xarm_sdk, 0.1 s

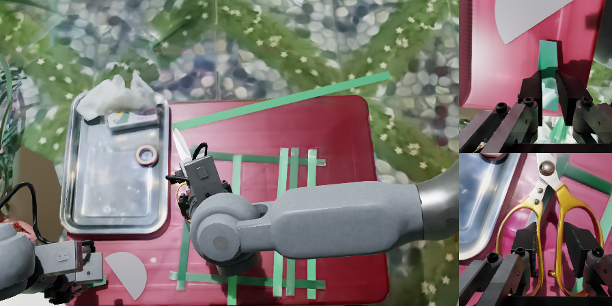R 386 30 65, 45 16 -88, 33 -94 0, 27. L 226 239 22, 2 -18 -98, -99 -12 0, 17. Camera 96 -20 1033, 35 -1 -94, -2 -100 0
right.set_servo_cartesian([386.1, 30.4, 64.6, -180.0, -28.5, 19.5])
right.set_gripper_position(230)
left.set_servo_cartesian([226.1, 239.0, 22.4, 179.7, -10.4, -83.1])
left.set_gripper_position(143)

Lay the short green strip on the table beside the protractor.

right.set_servo_cartesian([390.8, 50.6, 63.3, -180.2, -28.4, 20.9])
right.set_gripper_position(0)
left.set_servo_cartesian([227.6, 237.6, 15.8, 180.1, -10.6, -82.9])
left.set_gripper_position(112)
